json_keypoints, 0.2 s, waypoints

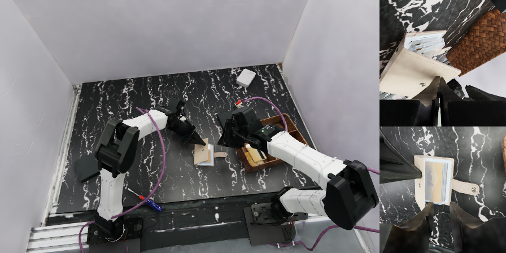R 263 -131 116, 54 33 -77, -4 -90 -42, 23. L 301 -53 62, -12 -69 -71, 52 -65 55, 0. Camera -143 26 891, 54 -4 -84, -10 -99 -2
{"right": {"points": [197.6, -171.4, 208.8, 263.7, -111.7, 125.5, 261.8, -150.7, 107.2]}, "left": {"points": [315.1, 29.7, 147.2, 306.1, -59.8, 67.1, 295.7, -46.7, 56.1]}}

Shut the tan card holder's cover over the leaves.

{"right": {"points": [197.2, -171.6, 210.7, 263.5, -111.1, 128.1, 261.9, -151.2, 109.3]}, "left": {"points": [304.9, 37.9, 134.8, 298.0, -48.2, 50.9, 287.7, -34.7, 40.3]}}
